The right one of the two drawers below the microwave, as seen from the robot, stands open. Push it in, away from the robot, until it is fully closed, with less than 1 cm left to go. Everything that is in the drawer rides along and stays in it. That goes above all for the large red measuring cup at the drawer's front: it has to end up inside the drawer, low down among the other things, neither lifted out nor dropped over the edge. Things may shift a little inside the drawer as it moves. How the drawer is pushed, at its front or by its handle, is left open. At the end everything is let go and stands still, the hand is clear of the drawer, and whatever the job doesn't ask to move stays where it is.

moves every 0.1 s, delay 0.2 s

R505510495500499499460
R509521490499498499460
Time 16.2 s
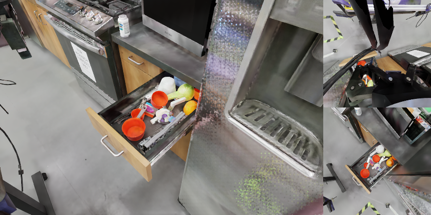C547 R415560354487598515448481583088e313459313

R514533484499497498460
R518542479498496498460
R518545477498496498460
R519546477497495498460
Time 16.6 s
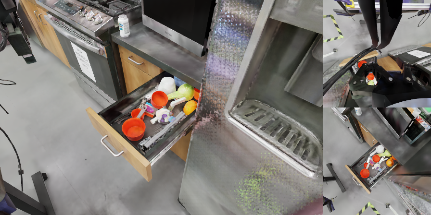C547 R417564352487598514448481583062e316458315

R519546477497495497460
R519545478497495497463
R518546478497495497472
R518546478497495497482
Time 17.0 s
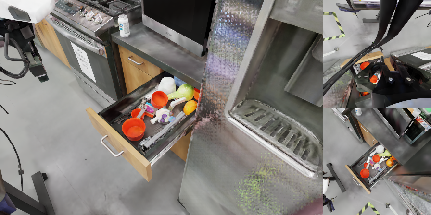C547 R422577346488599512445483582023e325456319

R517545480498495497492
R517546482498495498500
R517547484499495498500
R517546484499496498500
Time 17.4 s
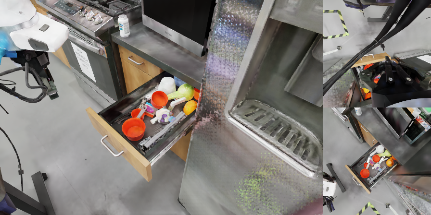C547 R427589340491599508441488580000e336455324

R518547484499496497500
R520547483498496497500
R521546482497495497500
R522547482497495498500
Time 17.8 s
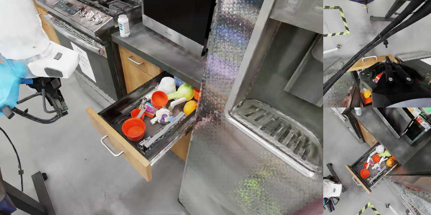C547 R430602336492599508438489578000e349457331

R522548482497495498500
R522548484497495497500
R521550484497495497500
R520551484497496497500
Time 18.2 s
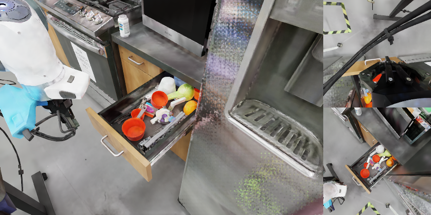C547 R433613332494600507435491576000e361461339

R520550485497496498500
R520550487498496498500
R521550490498496497500
R522550495498496497500
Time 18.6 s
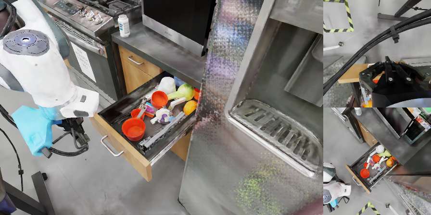C547 R437627328495600504432494573000e375469345

R523549499498496497500
R527541508499496497500
R530533515499496496500
R532521520500497496500
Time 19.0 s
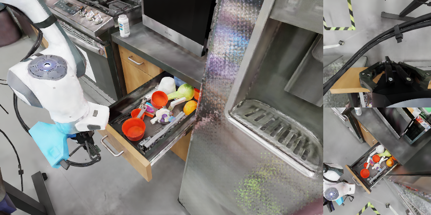C547 R442642327497600501429497570000e388480346

R532512522502499495500
R535506527504500494500
R537503531506501492500
R543501537508501491500
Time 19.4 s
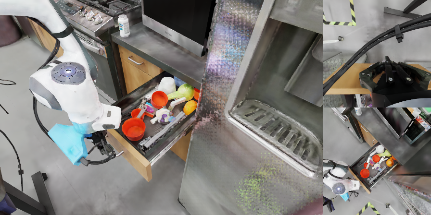C547 R449648332499600501426499568000e394487348

R547501542509500490500
R548501543509500490500
R548501543509500490500
R548501543509500490500
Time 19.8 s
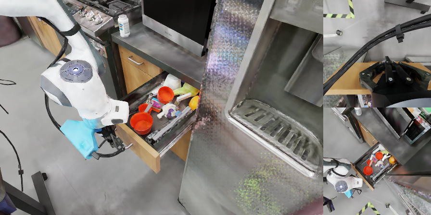C547 R457649341505600507427499568000e396489346

R547501543510500489500
R547502542510500489500
R546502542510500490500
R546502542509500490500
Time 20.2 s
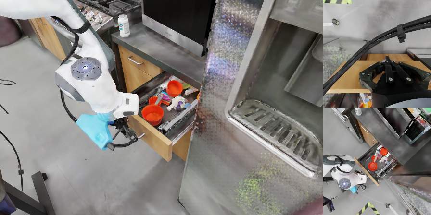C547 R468649352513598515427499568000e399493344

R546502542509500490500
R547501542509500490500
R547501543509500490500
R547501542510501490500
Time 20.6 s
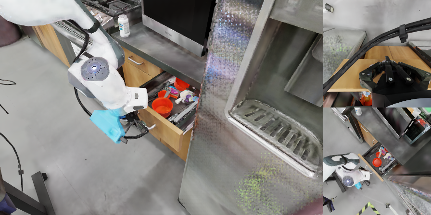C547 R478649363520595523427499568000e402498340

R547501542510501490500
R547501542510501490500
R547501542509501490500
R547501542509501490500
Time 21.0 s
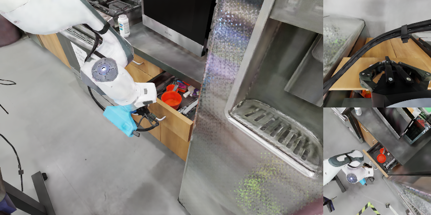C547 R488650374527591531427499568000e406505337

R548500543509501490500
R548500542509501489500
R548499542509501489500
R548499542509501489500
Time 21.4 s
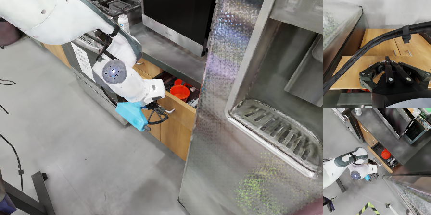C547 R498650385534586538427499568000e409514335

R549499542510500489500
R547499540509500490500
R539498530507501492500
R535498526505501494500
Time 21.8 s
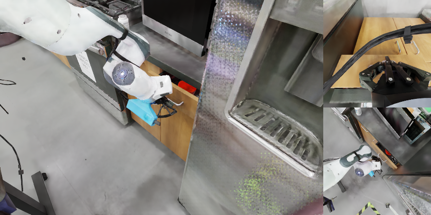C547 R507650395539581544427499568000e411523335

R531498523502500495500
R529498522501500496500
R523497519
R521496518
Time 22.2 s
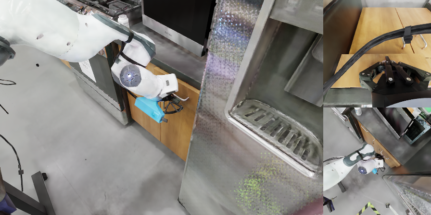C547 R515651403544576548427499569000e412532338

R519495516
R518496515
R517496514
R514496511
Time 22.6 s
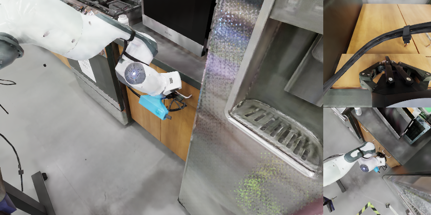C547 R519651406545575548427500569000e411535343

R514496511
R514496511
R514496511
R513495510
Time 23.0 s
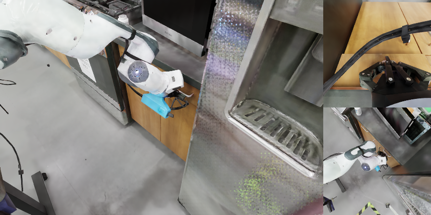C547 R521651408545575548427500569000e411537346

R511495508
R509495507
R508495506
R507495505
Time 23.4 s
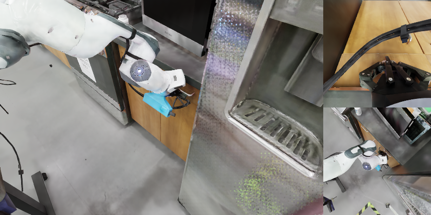C547 R523651410546575548427500569000e410538349

R507495505
R506495504
R505495503
R504495502
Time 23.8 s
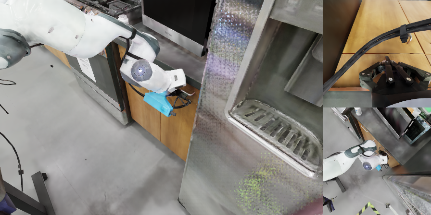C547 R523651410545575548427500569000e410538349

R504495502
R504495502
R504495502
R503495502
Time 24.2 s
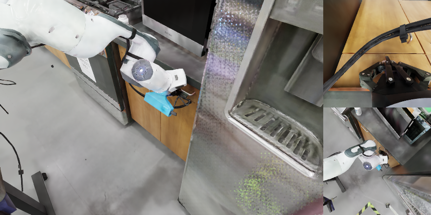C547 R524651411545575548427500568000e410539350

R503495502
R503495502
R503495502
R503495502
R503495502
R493493492500500500540
R483491481499500501540
R473485472497500503540
R462481466494499506540
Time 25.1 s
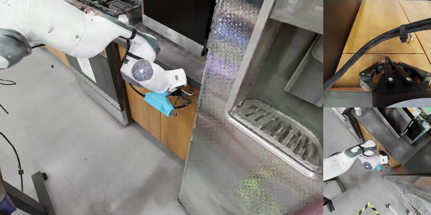C547 R524651410545575548427500569002e410539350

R454480464492498508540
R454485468492498508540
R448478464491499510540
R442471458489500512540
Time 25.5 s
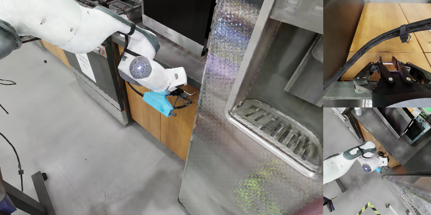C547 R523645404545576546428501569044e411530345

R446478462491500511531
R453486469493500509522
R459496477496500507513
R463507481497500507500
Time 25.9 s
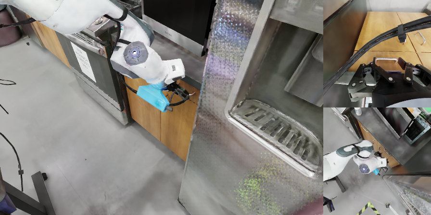C547 R518638399541581542427502568076e409517345

R467512484497500506500
R470512485498500506500
R473510488498500505500
R476510493499499504500
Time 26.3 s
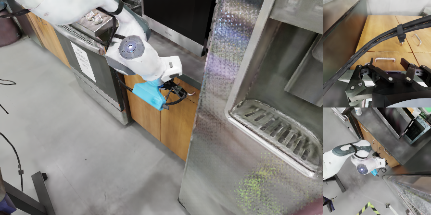C547 R514635396540583540428502569088e407511345

R479510497499498504500
R484510499499498503500
R490508501
R496505501
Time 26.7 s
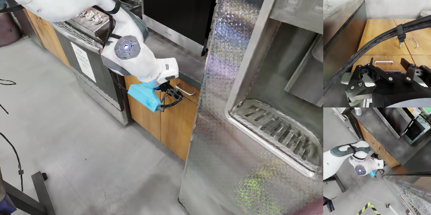C547 R509635393537585538428500570088e406508344

R501502502
R503500502
R504500502
R504499502
